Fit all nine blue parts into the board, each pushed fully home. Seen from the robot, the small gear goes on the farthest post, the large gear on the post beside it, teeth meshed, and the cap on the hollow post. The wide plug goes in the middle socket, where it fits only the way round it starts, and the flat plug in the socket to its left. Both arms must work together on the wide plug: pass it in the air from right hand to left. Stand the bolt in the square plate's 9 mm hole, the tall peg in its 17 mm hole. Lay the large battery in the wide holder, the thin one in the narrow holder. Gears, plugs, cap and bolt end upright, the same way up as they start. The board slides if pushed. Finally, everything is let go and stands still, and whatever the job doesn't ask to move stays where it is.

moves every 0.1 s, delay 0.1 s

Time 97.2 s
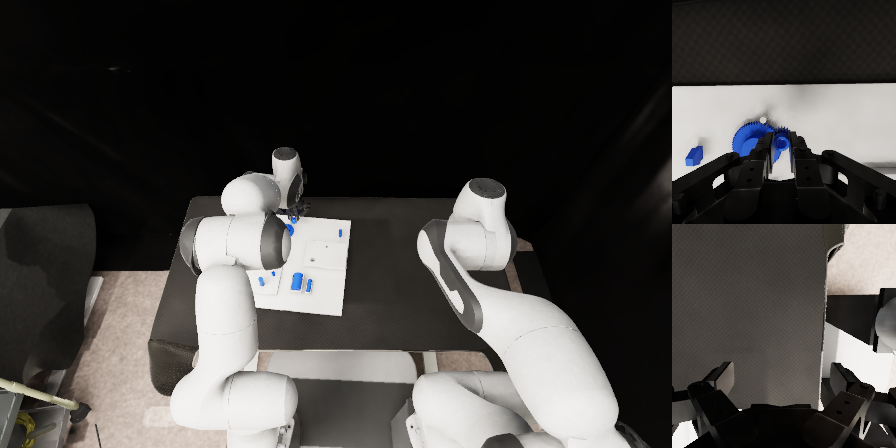C554 R576722373499600497499497400085e577636257 L464780459499600502600502491014e453658356

L492499506
L492500507
L492500507
L494500505
L497503504
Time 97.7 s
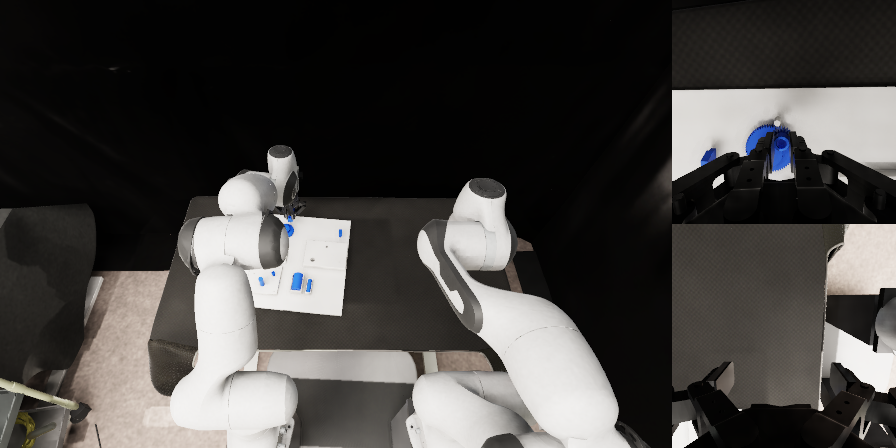C554 R576722373499600497499497400085e577636257 L460780461498600502600502491014e452659356

L498505503
L499507503
L499506502
L500504503
L500501503
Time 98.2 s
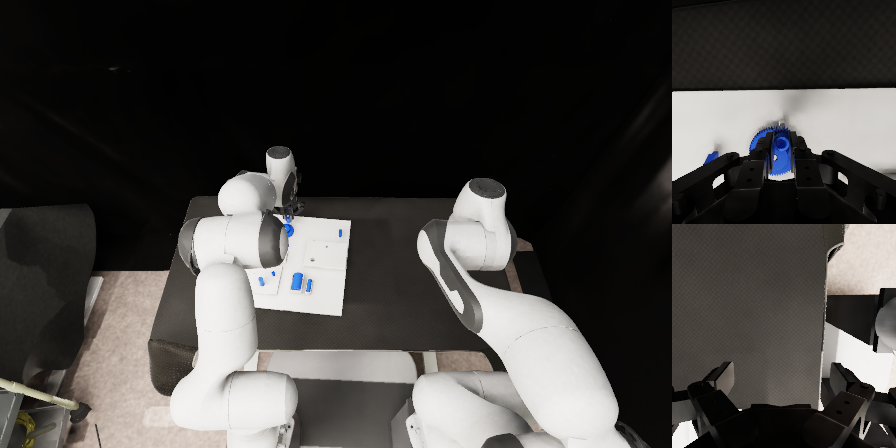C554 R576722373499600497499497400085e577636257 L459782461498600501600502491014e452661357

L501499503
L501498503
L501499502
hold
L502500501
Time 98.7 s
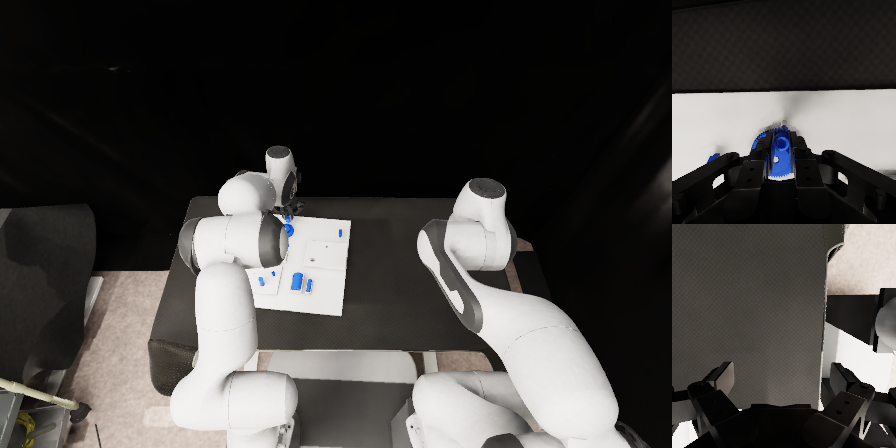C554 R576722373499600497499497400085e577636257 L458782462498600501600502490014e451661358

L503500500
L503500500
L503500499
hold
hold
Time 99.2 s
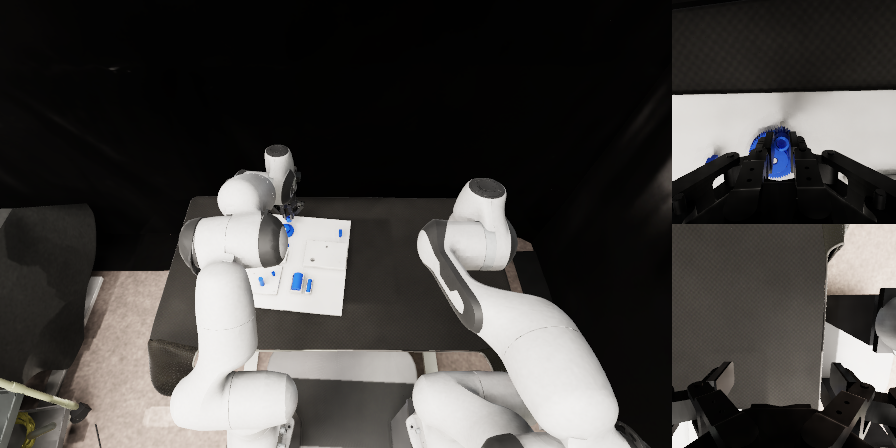C554 R576722373499600497499497400085e577636257 L459782462500600500600500491014e451662358

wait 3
L500502500
L500504500
L500506500
L500507501
L500507501
L500506502
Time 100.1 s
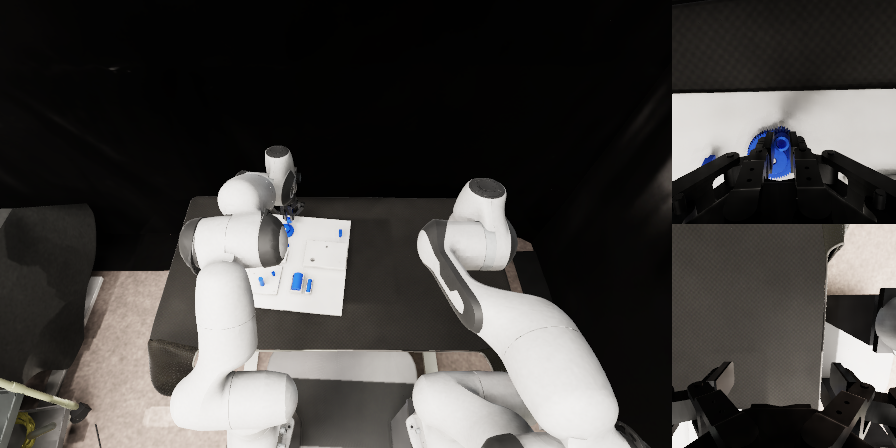C554 R576722373499600497499497400085e577636257 L459783461500600499600500491014e451662359

L500505503
L500504504
L500503505
L500502506
L500502506
L500502506
